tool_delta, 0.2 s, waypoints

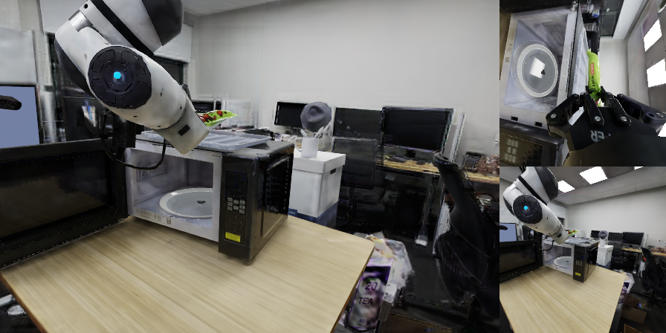R -143 59 658, 2 22 97, -1 -97 22, 27. Camera 373, 1 24 97, 100 -6 0

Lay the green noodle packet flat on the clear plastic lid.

R503500498500500500473
